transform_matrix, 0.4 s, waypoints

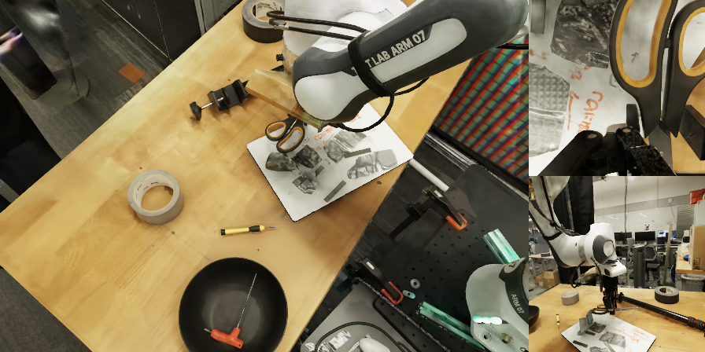R 515 63 62, 4 -5 -100, 95 30 2, 32. Camera 220 401 656, 35 -29 -89, -64 -77 0
matrix: -0.301 0.953 0.038 0.515 0.952 0.303 -0.051 0.063 -0.060 0.021 -0.998 0.062; gripper: 0.032

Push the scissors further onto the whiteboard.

matrix: 0.185 0.983 0.003 0.497 0.983 -0.185 0.001 0.076 0.001 0.003 -1.000 0.037; gripper: 0.000
